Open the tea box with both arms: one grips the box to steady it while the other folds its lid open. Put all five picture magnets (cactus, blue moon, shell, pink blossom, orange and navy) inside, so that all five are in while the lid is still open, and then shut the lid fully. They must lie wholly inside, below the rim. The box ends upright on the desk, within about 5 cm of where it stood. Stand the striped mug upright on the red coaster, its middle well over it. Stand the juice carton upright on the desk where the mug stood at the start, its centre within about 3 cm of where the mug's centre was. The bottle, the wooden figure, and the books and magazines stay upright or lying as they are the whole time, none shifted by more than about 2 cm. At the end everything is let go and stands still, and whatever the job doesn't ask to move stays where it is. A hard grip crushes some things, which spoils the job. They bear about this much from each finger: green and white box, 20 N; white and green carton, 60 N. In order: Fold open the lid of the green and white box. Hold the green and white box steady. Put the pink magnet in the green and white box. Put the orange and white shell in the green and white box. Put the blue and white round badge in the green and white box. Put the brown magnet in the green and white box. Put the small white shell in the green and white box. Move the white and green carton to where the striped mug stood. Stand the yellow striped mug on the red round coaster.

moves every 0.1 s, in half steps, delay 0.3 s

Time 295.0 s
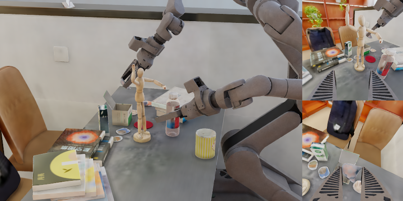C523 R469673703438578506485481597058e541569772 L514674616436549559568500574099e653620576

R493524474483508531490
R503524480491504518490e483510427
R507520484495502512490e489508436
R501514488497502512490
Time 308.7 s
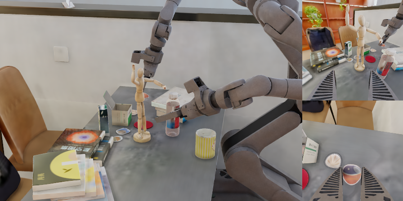C523 R486702740470595510511493599057e552576792 L514674616436549559568500574099e653620576

R470468449499498518490
R463462436499498522490
R478478461499498514490
R484486459499498512490e482478463
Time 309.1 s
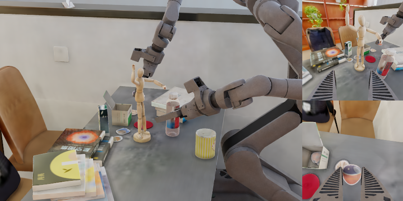C523 R481696731459591511511493599057e548573787 L514674616436549559568500574099e653620576

R476478447497498518490e476476451
R465468435497496522490
R480480461499496514490
R482488459499496514490
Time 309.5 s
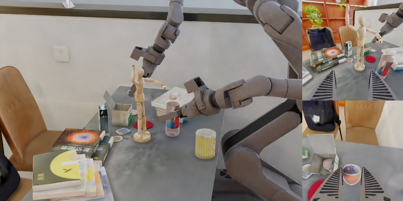C523 R476692721449586509511496599057e545571781 L514674616436549559568500574099e653620576

R478488447497496518490e480492445
R480490443497496518490e477490435
R482488457499496516490
R483498467501496514490
